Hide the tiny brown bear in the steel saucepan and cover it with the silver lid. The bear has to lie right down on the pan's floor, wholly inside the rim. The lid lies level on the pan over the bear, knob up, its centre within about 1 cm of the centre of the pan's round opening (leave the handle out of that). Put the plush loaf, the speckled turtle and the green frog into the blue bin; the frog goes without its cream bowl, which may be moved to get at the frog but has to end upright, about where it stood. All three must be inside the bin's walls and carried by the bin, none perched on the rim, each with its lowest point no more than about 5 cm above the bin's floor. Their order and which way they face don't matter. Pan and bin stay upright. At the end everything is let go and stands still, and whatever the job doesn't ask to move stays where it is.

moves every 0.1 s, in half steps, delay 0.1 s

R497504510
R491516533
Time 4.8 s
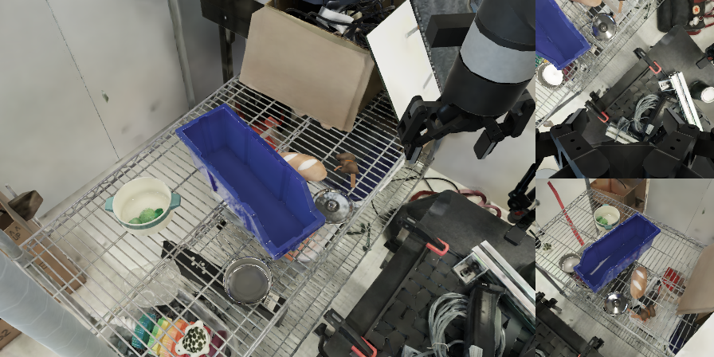C554 R561609337501600502600499508085

R481534567500502500500
R472556602500504500500
R466578632498506499500
R465604650498506499500
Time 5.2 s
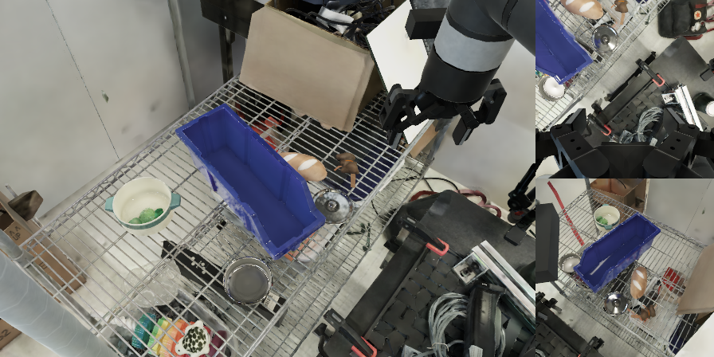C554 R557615351501600502600499507085

R468628661498508499500
R472652660498508501500
R480670654498508501500
R488684640498508501500
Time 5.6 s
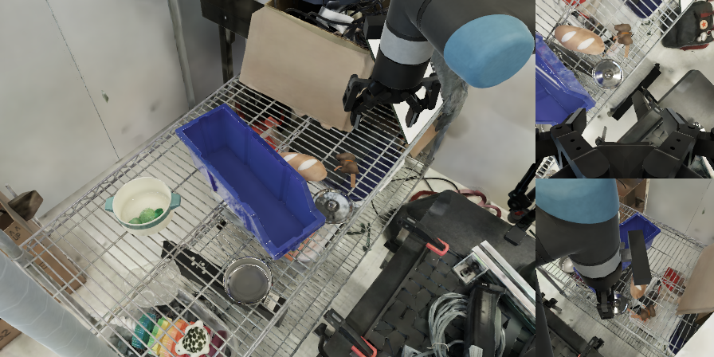C554 R551639379500600501600500502085

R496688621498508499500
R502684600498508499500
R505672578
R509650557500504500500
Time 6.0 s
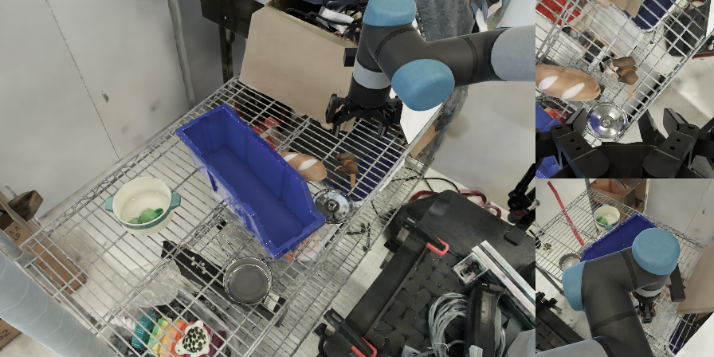C554 R550671401500600500600500498085

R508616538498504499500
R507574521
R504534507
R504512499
